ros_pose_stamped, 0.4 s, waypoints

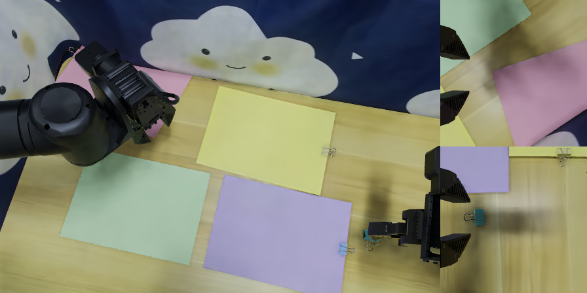R 266 -290 88, 0 -1 -100, -3 -100 1, 47. L 392 215 109, 0 0 -100, 82 -58 0, 47. Camera 174 33 793, 29 6 -96, 19 -98 0
right_pose: {position: {x: 0.2663, y: -0.2897, z: 0.0876}, orientation: {x: 1.000, y: -0.016, z: 0.001, w: 0.003}}
right_gripper: {position: 0.0470}
left_pose: {position: {x: 0.3916, y: 0.2153, z: 0.1088}, orientation: {x: -0.889, y: -0.459, z: -0.002, w: 0.001}}
left_gripper: {position: 0.0466}

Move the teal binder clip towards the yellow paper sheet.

right_pose: {position: {x: 0.2772, y: -0.2880, z: 0.0311}, orientation: {x: 1.000, y: -0.003, z: -0.002, w: 0.001}}
right_gripper: {position: 0.0468}
left_pose: {position: {x: 0.3914, y: 0.2151, z: 0.1089}, orientation: {x: -0.889, y: -0.459, z: -0.002, w: 0.001}}
left_gripper: {position: 0.0475}
